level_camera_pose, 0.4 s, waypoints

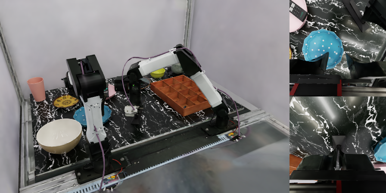R -43 670 951, 0 99 -15, -99 2 11, 4. L -230 623 923, 48 71 51, 74 -2 -67, 61. Camera 705, 0 51 86, 100 0 0
R489668488500599485401502511004 L442656481548571551574498433061

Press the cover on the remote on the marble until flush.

R492675487509598484401510511004 L442656481548571551574498433062
